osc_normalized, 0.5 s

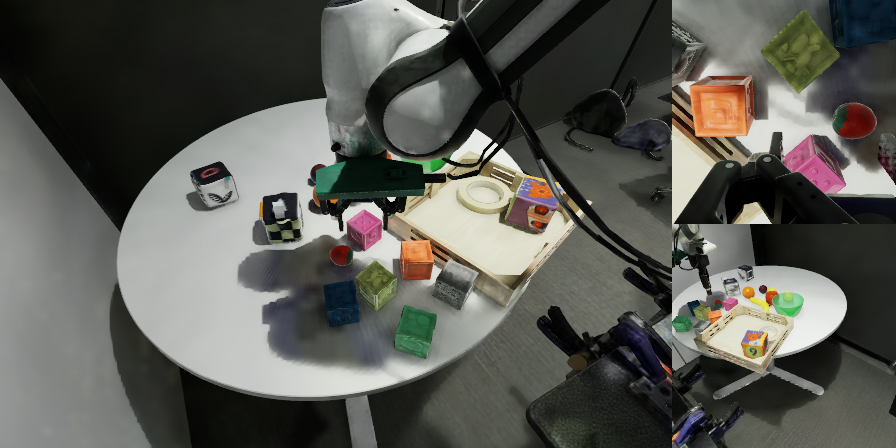R 531 340 122, -1 1 -100, 48 88 0, 72. Camera 163 535 554, 65 -26 -71, -44 -90 -8

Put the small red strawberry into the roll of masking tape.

[0.075, 0.104, -0.129, 0.014, 0.002, -0.031, -0.64]
